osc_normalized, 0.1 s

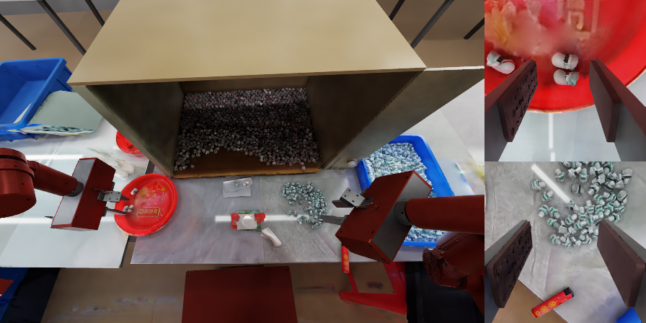R 448 -274 143, 21 18 -96, 67 -74 0, 46. L 512 329 55, 0 1 -100, -100 -2 0, 37. Base. Camera 374 -52 589, 45 0 -89, -5 -100 -2

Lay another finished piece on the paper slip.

[0.000, 0.000, 0.000, 0.000, 0.000, 0.000, 0.02, 0.002, -0.014, -0.034, -0.011, -0.004, 0.016, 0.20, 0.000, 0.000, 0.000]
